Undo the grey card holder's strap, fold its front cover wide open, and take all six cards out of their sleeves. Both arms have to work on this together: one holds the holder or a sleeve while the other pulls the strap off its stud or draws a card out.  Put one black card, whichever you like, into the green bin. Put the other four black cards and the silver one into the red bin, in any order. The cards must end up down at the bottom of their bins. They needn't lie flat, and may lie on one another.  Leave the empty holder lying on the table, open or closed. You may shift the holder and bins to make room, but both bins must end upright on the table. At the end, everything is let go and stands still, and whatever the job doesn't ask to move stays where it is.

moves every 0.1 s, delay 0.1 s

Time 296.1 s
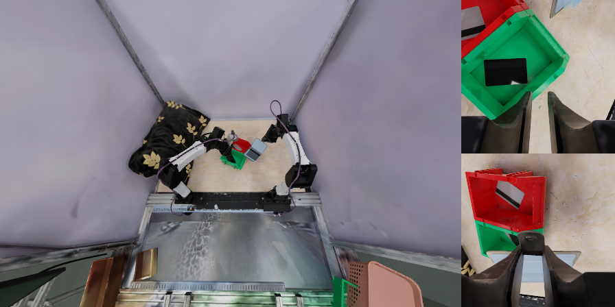C561 R551689383474582552580548464020 L494701358570570514541477412016

L525502486483489478500
L528496489485489476500
L529492491486489474500
L530489492487489473500
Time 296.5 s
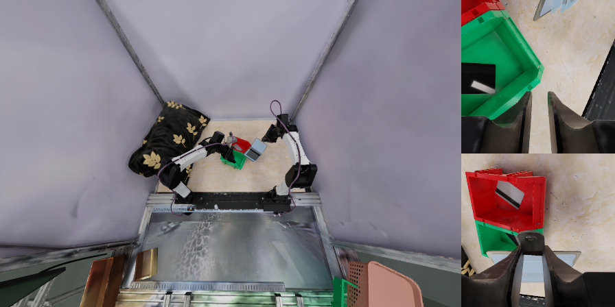C561 R551689383474582552580548464020 L500706354579560510545454423016

L530488493487489473505
L530487493487489473505
L530486493487489472500
L531487492487490472500
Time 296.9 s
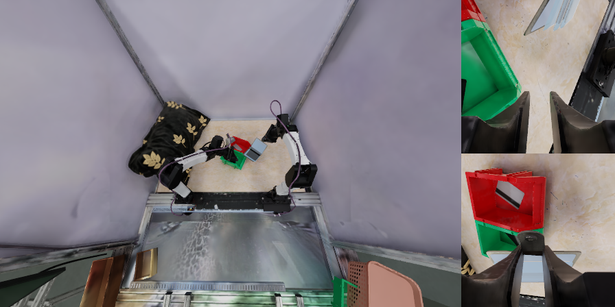C561 R551689383474582552580548464020 L506706353589544513542435437020

L530489497489492476500
L528491502492493481500
L523491505495495486500
L518491505498496490500
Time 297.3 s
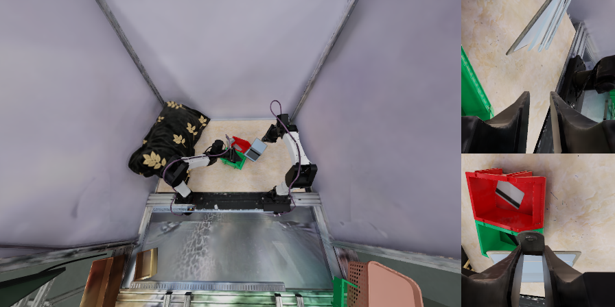C561 R551689383474582552580548464020 L513705353594529516533422447020

L514493505499497494500
L512495506500498496500
L511494506501498497500
L512491507502498497500
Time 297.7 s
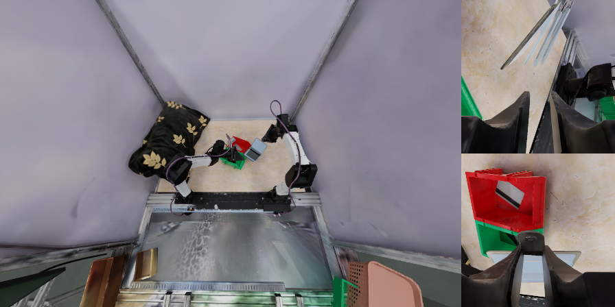C561 R551689383474582552580548464020 L516705354595526516531419450020

L512490507502498497500
L510492506502498498500
L508495503
L506498501
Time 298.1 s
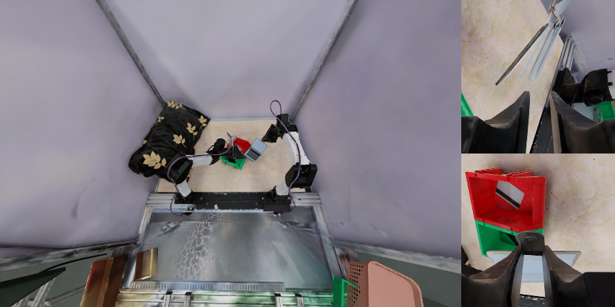C561 R551689383474582552580548464020 L517703356596524516529419449020

L505500500
L505500501
L505500501
L504500501
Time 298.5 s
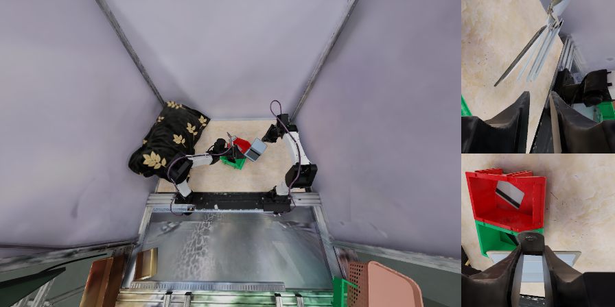C561 R551689383474582552580548464020 L518703355596525516530419449020

L503499502
L501498502
L501498502
L501498501
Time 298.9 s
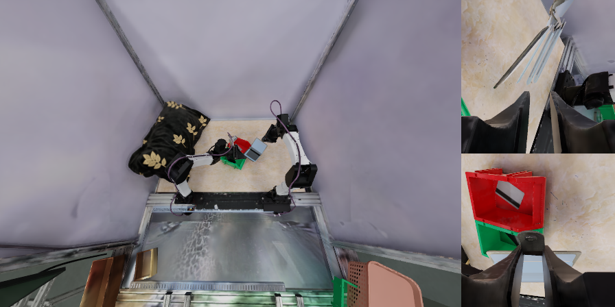C561 R551689383474582552580548464020 L519703356595525518531419449020

hold
hold
hold
hold
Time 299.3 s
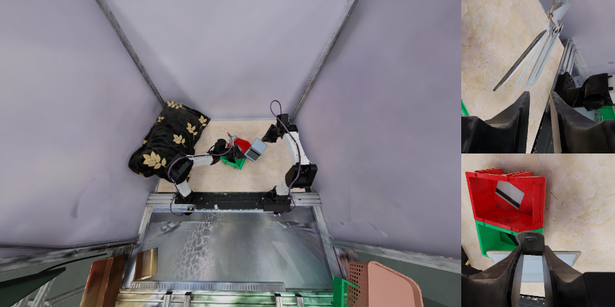C561 R551689383474582552580548464020 L519703356595524518530420449020

hold
L500499499494497502500
L501499500489494505500
L501498501484491507500
L500499501482489508500
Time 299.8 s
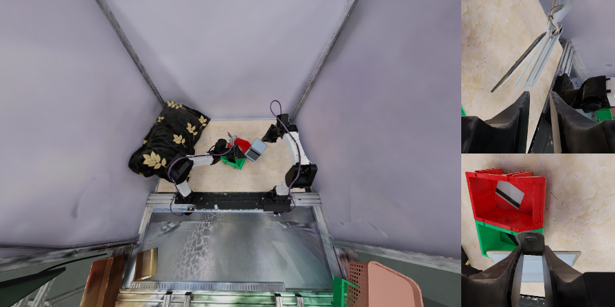C561 R551689383474582552580548464020 L520702356594527520533417454020

L498499501485491507500
L497499502489493506500
L496497501493495504500
L496495500496497503500
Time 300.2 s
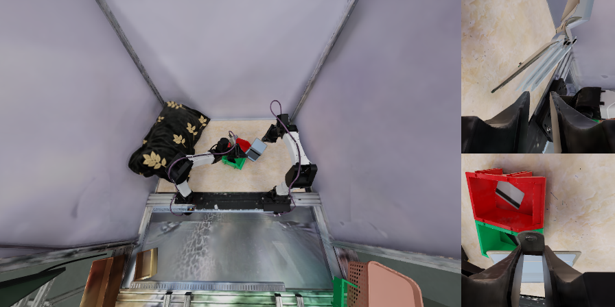C561 R551689383474582552580548464020 L521703357591534523540415467020

L496496499497498502500
L496495498
L496494498
L496494498
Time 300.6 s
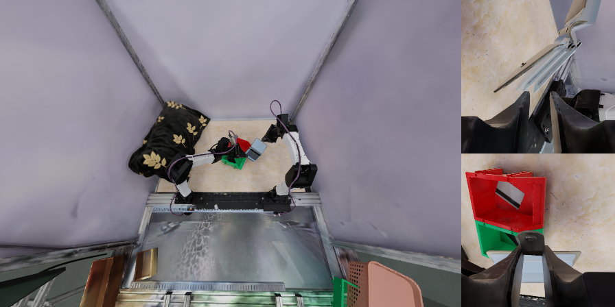C561 R551689383474582552580548464020 L521703358591535523541414469020

L497493498
L498493499
L499495500
hold
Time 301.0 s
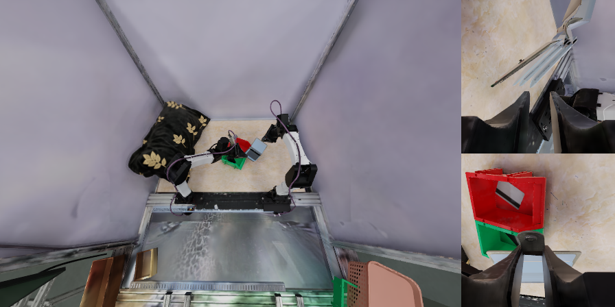C561 R551689383474582552580548464020 L520701357590536523542414469020

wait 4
L500503502
L500504504
L501504506501501499500
L502503507502501499500
L504502507504503498500
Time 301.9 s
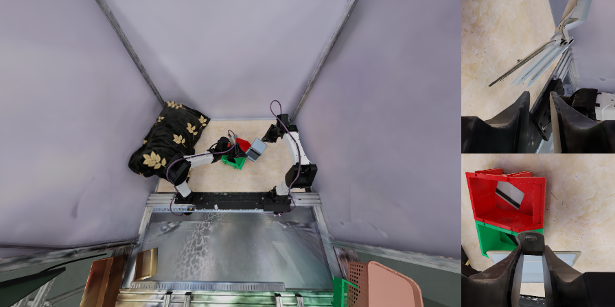C561 R551689383474582552580548464020 L520701357591535523542414469020

L506502507505504498500
L506503507507505497500
L506502507508506497500
L504502506507505497500
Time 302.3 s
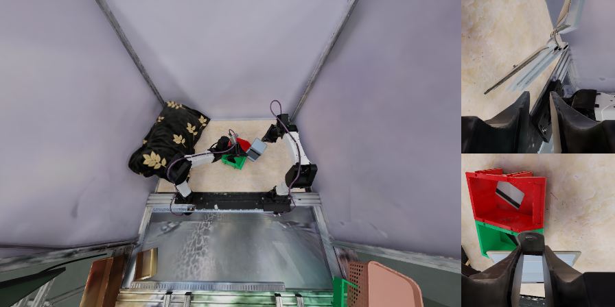C561 R551689383474582552580548464020 L522700358592533522539415466020

L503502506506504498500
L502503506505503499500
L501504505504502499500
L501505505503502499500
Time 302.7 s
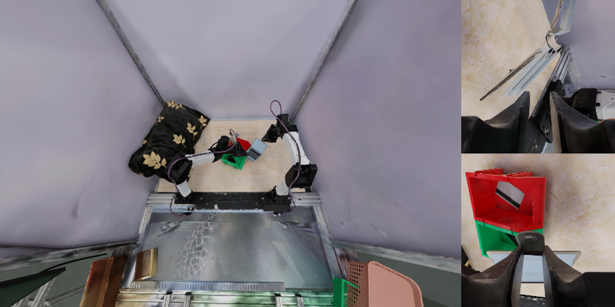C561 R551689383474582552580548464020 L522699358592532522538415462020

L500507504502502499500
L500507503
L500505503
L499503502
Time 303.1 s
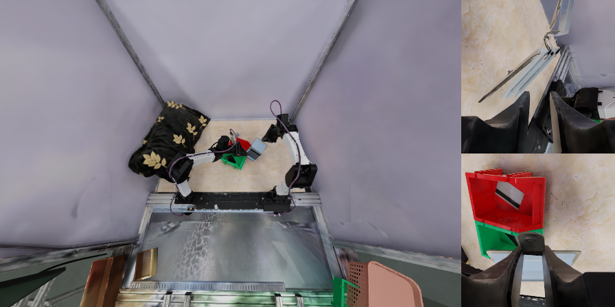C561 R551689383475582552580548464020 L522700359593530521536416460020

L499502501
hold
hold
L499501496
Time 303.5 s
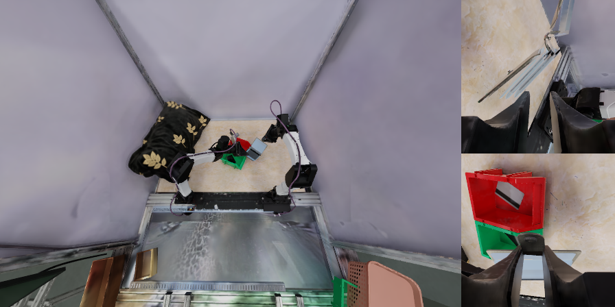C561 R551689383475582552580548464020 L522700360593530521536416460020

L498500493
L495502490
L493504487
L493503487
L493498489
L494493491
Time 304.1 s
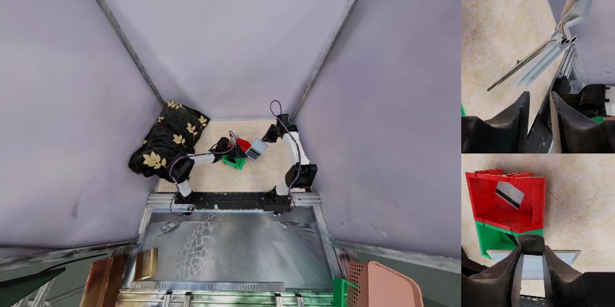C561 R551689383474582552580548464020 L521705358593532520538416462020

L495492492
L496493494
L497494496
L498493498
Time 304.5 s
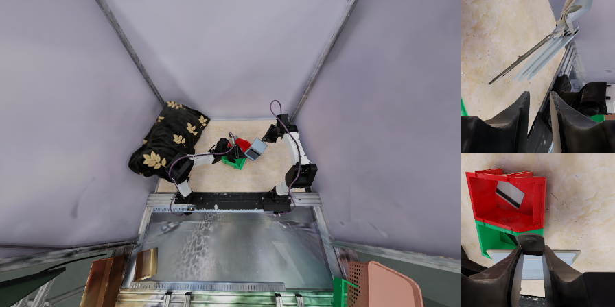C561 R551689383474582552580548464020 L520705357593531520537416461020

L499494499
L499494499
L499494498
L499494498
L499494498
L499494498
L499494498
L499494499
L499494499
L499495499
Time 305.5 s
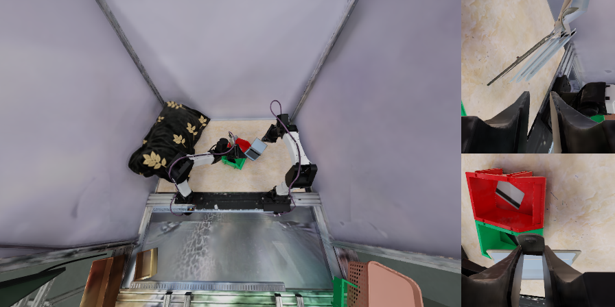C561 R551689383474582552580548464020 L520704357593531520536416460020

L499497499
hold
L499503499
L499504499
